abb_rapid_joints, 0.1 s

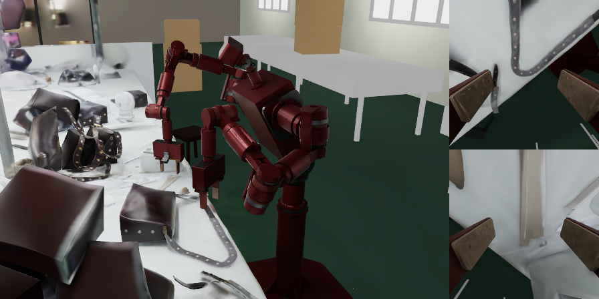R joints 46 83 -54 -87 121 44 5, 506 -289 65, -2 -1 -100, 79 -61 -1, 74. L joints -25 53 -23 -113 -96 110 -31, 489 355 214, 0 0 -100, -70 -71 0, 74. Base. Head -22 60. Camera 824 1575 853, -28 -90 -34, -95 30 0
T_ROB_R: MoveAbsJ [45.9,83.2,-53.8,-86.9,120.6,44.0,5.0], vmax, fine, tool0;
T_ROB_R: g_MoveTo 74.0;
T_ROB_L: MoveAbsJ [-25.3,52.9,-22.8,-112.6,-95.9,110.2,-31.3], vmax, fine, tool0;
T_ROB_L: g_MoveTo 73.9;
Set_base [0.0,0.0,0.0];
Set_head [-21.9,60.0];

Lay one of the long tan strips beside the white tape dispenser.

T_ROB_R: MoveAbsJ [41.0,81.2,-50.6,-85.7,113.0,44.4,9.1], vmax, fine, tool0;
Set_base [-0.1,-0.1,0.0];
Set_head [-21.8,60.1];
